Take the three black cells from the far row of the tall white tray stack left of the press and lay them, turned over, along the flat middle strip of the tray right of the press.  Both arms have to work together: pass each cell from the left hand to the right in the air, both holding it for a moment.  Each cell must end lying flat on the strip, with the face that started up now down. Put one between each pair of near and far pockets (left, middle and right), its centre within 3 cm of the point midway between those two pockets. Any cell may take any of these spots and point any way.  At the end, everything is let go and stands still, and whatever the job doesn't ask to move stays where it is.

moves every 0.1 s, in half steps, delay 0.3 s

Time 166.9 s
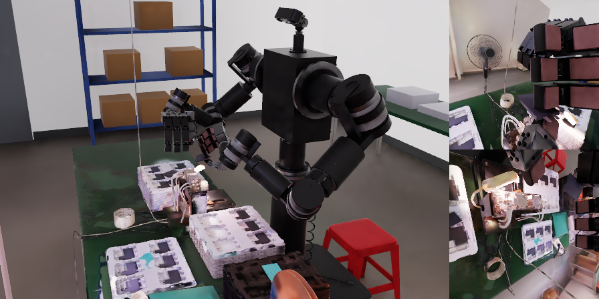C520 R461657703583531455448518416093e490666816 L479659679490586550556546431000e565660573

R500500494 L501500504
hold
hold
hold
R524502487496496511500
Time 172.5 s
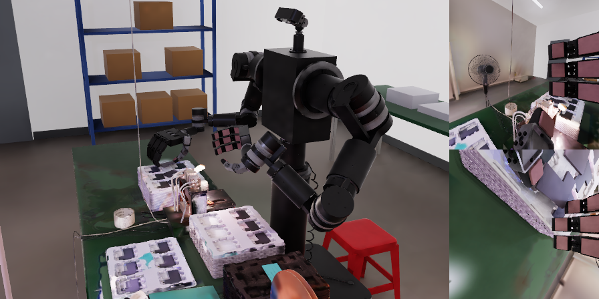C520 R428712796520547414402513485062e537669854 L499654665479585548545552427047e581661558

hold
hold
hold
R502498501
R502496501
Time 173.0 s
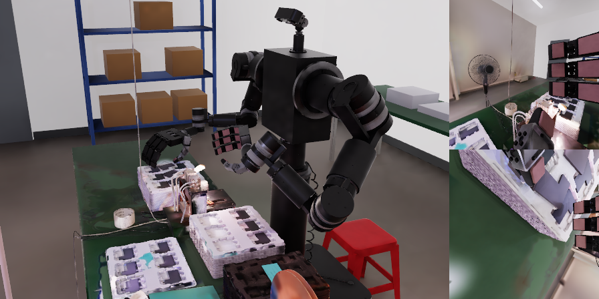C520 R428712796519547414402513485094e537669854 L499654665479585548545552427047e581661558

R502480501
R504462501
R504438501
R502416501
R501420503
R499432502e500474540
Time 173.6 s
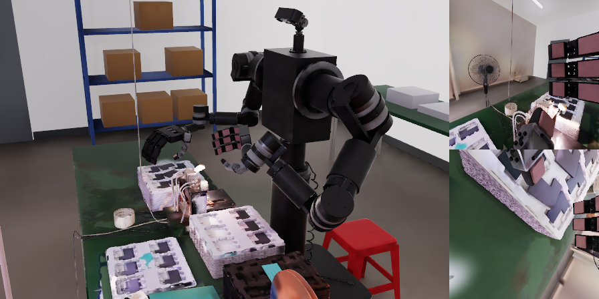C520 R429705796519547414402513486094e538668857 L499654665479585548545552427047e581662558

R499464502e497484526 Le501506509
R502494501 Le501506509
hold
hold
hold
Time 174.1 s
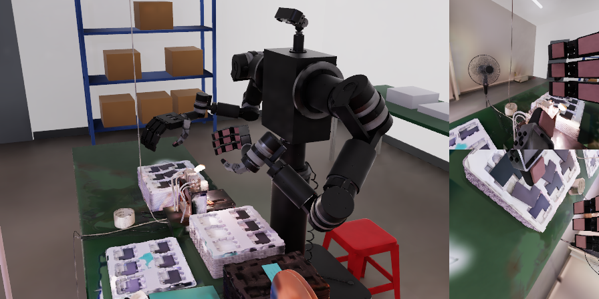C520 R429690796519547414402513486094e540663865 L499654665479586548545551427047e581662559

hold
hold
hold
hold
hold
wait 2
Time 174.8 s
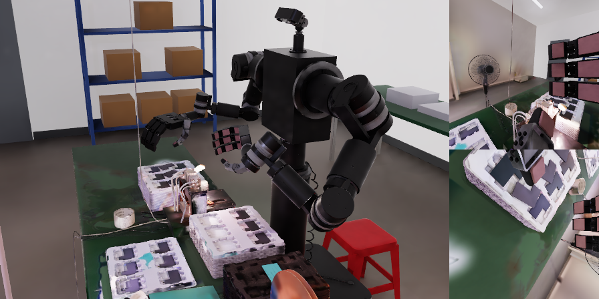C520 R429690797519547414402513485094e540663865 L499654665479585548545552427047e582662559

hold
hold
hold
hold
hold
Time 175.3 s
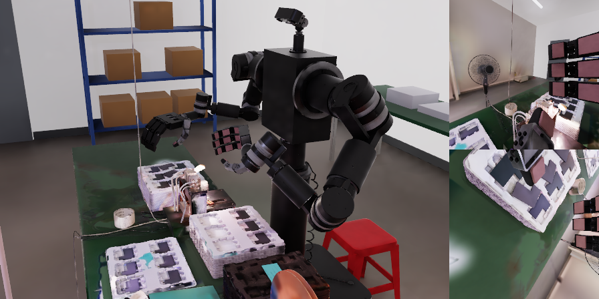C520 R429690797519547414402513485094e540663865 L499654665479585548545552427047e582662559

hold
hold
hold
hold
hold
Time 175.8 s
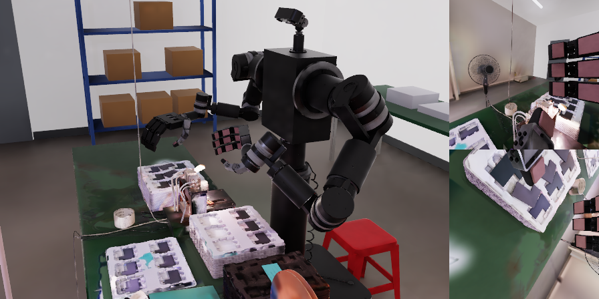C520 R429690797519547414402513485094e540663865 L499654665479585548545552427047e582662559

done
